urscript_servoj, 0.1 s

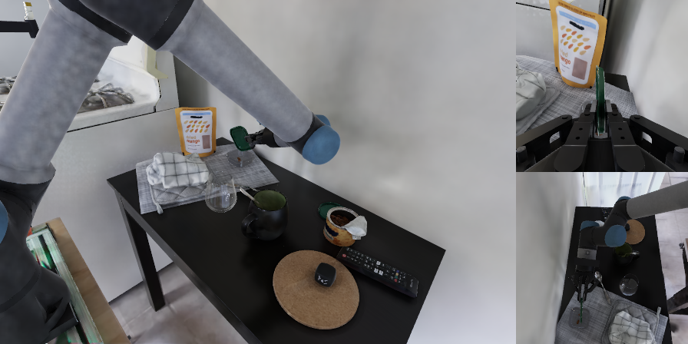R joints -200 -52 92 -99 -30 -137, 665 130 134, 5 90 -43, 98 3 18, 8. Camera 109 -445 515, 61 58 -54, 71 -70 5
servoj([-3.4891, -0.9114, 1.6136, -1.7202, -0.5230, -2.3837])
rq_move(232)

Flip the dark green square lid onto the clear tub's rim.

servoj([-3.4932, -0.8922, 1.6053, -1.6945, -0.5085, -2.7449])
rq_move(255)
